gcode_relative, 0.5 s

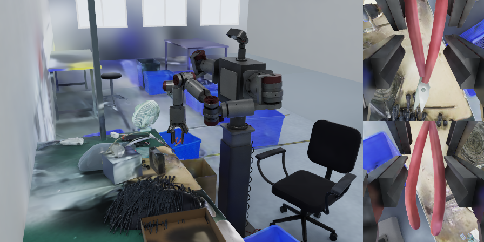R 387 111 138, 26 65 -72, 93 -37 0, 38. L 402 139 137, 0 -1 -100, -90 43 0, 41. Camera 938 1675 853, -32 -88 -34, -94 34 0

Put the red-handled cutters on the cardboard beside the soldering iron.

T1 G91 G1 X0.5 Y-0.4 Z-0.9 A0.0 B0.1 C-0.2 S55.6
T2 G91 G1 X-1.1 Y-0.1 Z-0.8 A0.2 B0.2 C-0.1 S0.0
